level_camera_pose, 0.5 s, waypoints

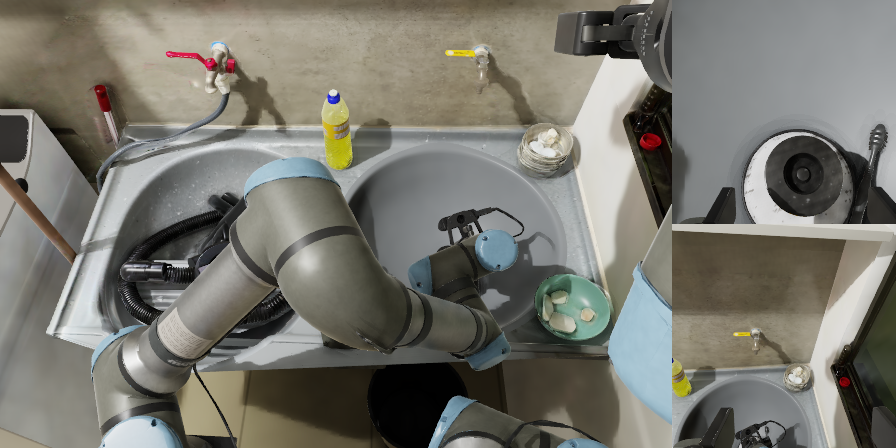R 237 267 356, 23 57 79, 97 -11 -20, 87. L 222 1074 617, -8 87 48, 96 -6 28, 87. Camera 996, -4 83 56, 100 5 0
R559567339523557579597489480087 L555768404492587548596494528087

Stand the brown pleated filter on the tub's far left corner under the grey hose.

L557774404491587549596494529087
